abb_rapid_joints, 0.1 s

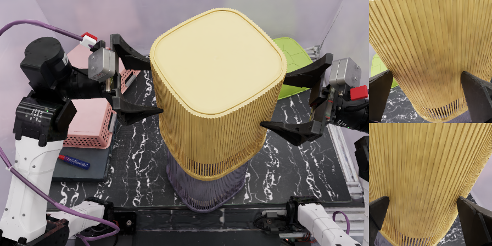R joints 2 48 89 -32 -70 -7, 124 -139 509, 31 95 4, 91 -31 27, 92. L joints -17 65 97 -33 70 15, 164 90 508, 6 -100 -1, -96 -6 -26, 92. Camera -193 23 952, 52 2 -85, -1 -100 -3
T_ROB_R: MoveAbsJ [1.5,48.1,88.6,-32.1,-69.8,-7.2], vmax, fine, tool0;
T_ROB_R: g_MoveTo 92.2;
T_ROB_L: MoveAbsJ [-17.1,64.5,97.3,-33.0,69.9,15.0], vmax, fine, tool0;
T_ROB_L: g_MoveTo 92.2;

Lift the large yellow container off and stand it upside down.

T_ROB_R: MoveAbsJ [2.4,61.1,103.3,-33.8,-70.7,-1.2], vmax, fine, tool0;
T_ROB_R: g_MoveTo 91.8;
T_ROB_L: MoveAbsJ [-16.4,75.6,115.4,-37.4,72.0,7.7], vmax, fine, tool0;
T_ROB_L: g_MoveTo 92.1;
